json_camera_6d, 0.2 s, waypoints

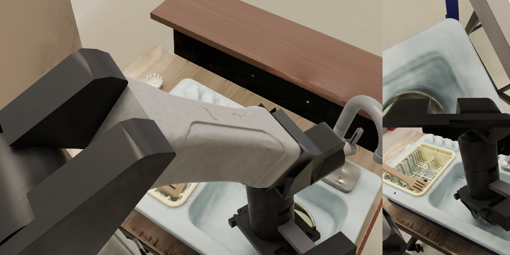R 103 175 597, 17 78 61, -88 40 -26, 6. Camera 629, 0 -59 -80
{"arm": {"position": [0.103, 0.175, 0.597], "rotation": [0.447, 0.489, -0.749, -0.878, 0.399, -0.263], "gripper": 0.006}}

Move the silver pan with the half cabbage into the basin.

{"arm": {"position": [0.105, 0.175, 0.598], "rotation": [0.443, 0.486, -0.753, -0.878, 0.405, -0.256], "gripper": 0.020}}
